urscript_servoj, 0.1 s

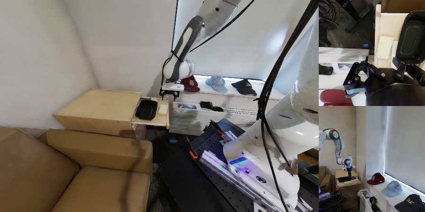R joints -3 26 3 -134 -3 160 38, 515 0 66, 1 0 -100, 61 79 0, 85. Camera 72 400 480, 63 -45 -63, -54 -84 5
servoj([-0.0500, 0.4498, 0.0458, -2.3311, -0.0585, 2.7934, 0.6677])
rq_move(2)

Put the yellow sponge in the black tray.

servoj([0.0456, 0.4597, 0.0109, -2.2948, 0.0033, 2.7533, 0.7972])
rq_move(0)
